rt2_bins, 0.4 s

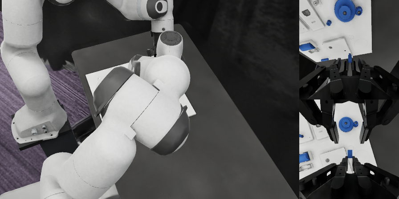R 479 146 120, 7 19 -98, 94 -34 0, 11. L 498 204 146, -20 -55 -81, 94 -35 0, 44. Camera 86 -585 1140, 24 54 -80, 91 -41 0

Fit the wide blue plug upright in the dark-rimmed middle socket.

0 128 128 128 128 128 128 255 128 129 129 128 128 128 124
